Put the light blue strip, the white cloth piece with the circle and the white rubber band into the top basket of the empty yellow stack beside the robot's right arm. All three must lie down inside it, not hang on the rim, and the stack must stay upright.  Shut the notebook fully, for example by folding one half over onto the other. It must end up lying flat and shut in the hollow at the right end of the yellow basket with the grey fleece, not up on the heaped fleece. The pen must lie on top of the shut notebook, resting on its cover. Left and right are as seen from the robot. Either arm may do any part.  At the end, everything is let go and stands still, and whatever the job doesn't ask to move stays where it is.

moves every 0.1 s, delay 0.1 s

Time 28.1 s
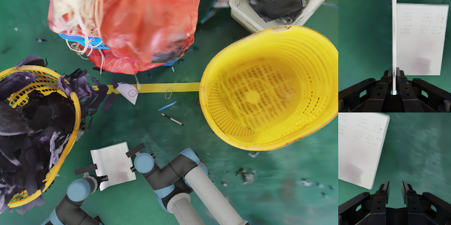C584 R471840227488599493585514552022 L419831209501600500597499525004

L521459458500493501496
L526453447500491500496
L527444443500490500496
L527437443500489500496
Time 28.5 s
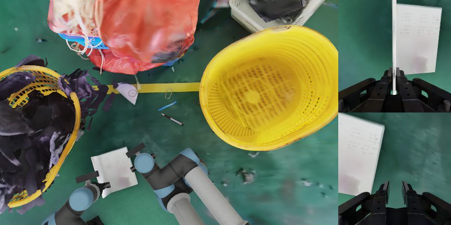C584 R471840227488599493585514552022 L425821199500600500595500531004

L521428452500488500496
L515420462500488500496
L506414477500487500496
L500410489500488500496
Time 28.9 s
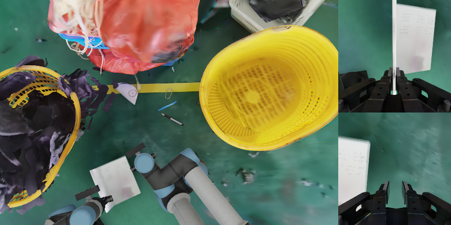C584 R471840227488599493585514552022 L430803188500600500592500540004

L493409502500488500496
L488410511500488500496
L488432512500491500496
L484434519500491500496
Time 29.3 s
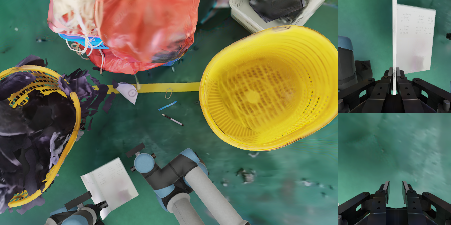C584 R471840227488599493585514552022 L429782189500600500587500549004

L480435525500491500496
L475433533500490500496
L470430540500489500496
L466432547499489500496
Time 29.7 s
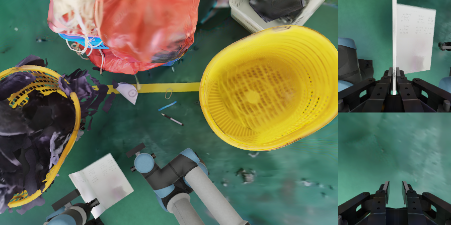C584 R471840227488599493585514552022 L424766195500600501583500555004

L462434552499488500496
L470451541499491500496
L468454544499491500496
L466455546500491500496
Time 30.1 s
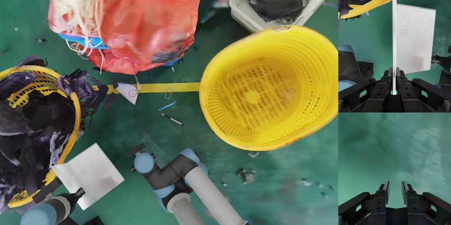C584 R471840227488599493585514552022 L417752207500600500578500562004

L462452552500491500496
L459449557500490500496
L459451555500490500496
L461455552499491500496
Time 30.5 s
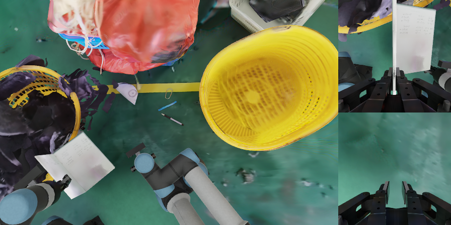C584 R471840227488599493585514552022 L409740220500600500573499568004

L471467538499493500496
L480479525499495500496
L489489513
L494495506
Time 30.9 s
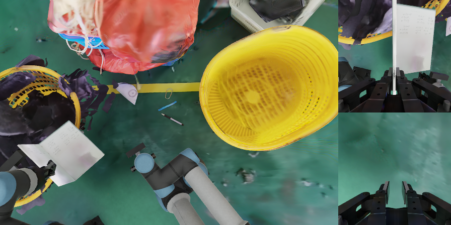C584 R471840227488599493585514552022 L402732229500600500569500572004

L497498502
L498499500
hold
hold
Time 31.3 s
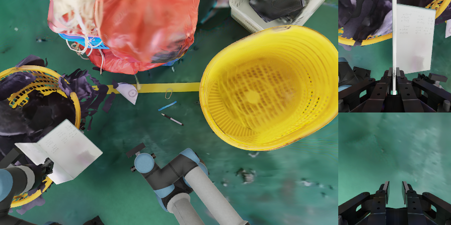C584 R471840227488599493585514552022 L402732229500600500569500573004

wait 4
L497500507
L488498527
L472498556
L450500586
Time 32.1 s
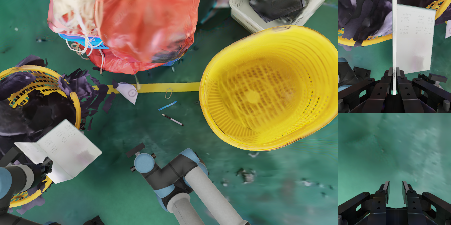C584 R471840227488599493585514552022 L400731233500600499569500573004

L424507610
L433508591
L414516595
L402524590
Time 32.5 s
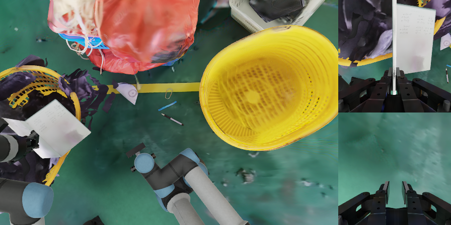C584 R471840227488599493585514552022 L385732256500600499569500573004

L420521569
L417525562
L432522547
L450517532
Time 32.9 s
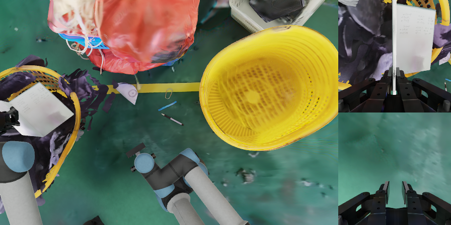C584 R471840227488599493585514552022 L366738274500600499569500573004

L467511520
L482506511
L491503506
L495501504
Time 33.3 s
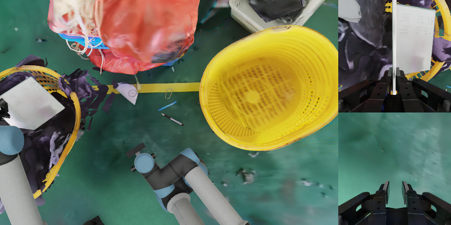C584 R471840227488599493585514552022 L358740278500600499569500573004

L497501503
L498500502
hold
hold
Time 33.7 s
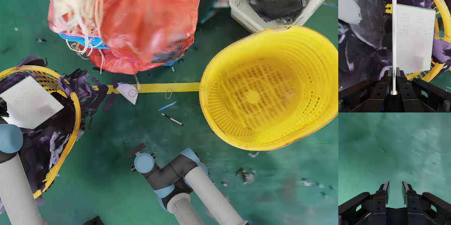C584 R471840227488599493585514552022 L358741279500600500569500573004

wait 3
L501504500
L500514503
L498529505
L496546506
